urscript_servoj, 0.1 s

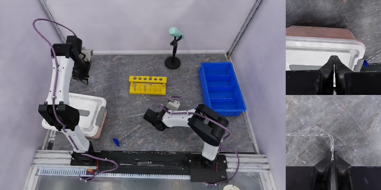R joints 57 104 51 -34 58 85, 259 -133 19, 72 -43 -55, -51 -86 1, 5. L joints 1 105 119 -91 1 5, 335 311 247, 24 -1 -97, -7 -100 0, 0. Camera -154 -13 967, 50 4 -87, 3 -100 -4
servoj([0.9884, 1.8064, 0.8828, -0.5928, 1.0037, 1.4921]) # right
rq_move(241) # right
servoj([0.0151, 1.8264, 2.0840, -1.5842, 0.0113, 0.0881]) # left
rq_move(255) # left

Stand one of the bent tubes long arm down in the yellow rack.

servoj([0.9844, 1.7197, 0.9437, -0.7108, 0.9912, 1.4483]) # right
rq_move(255) # right
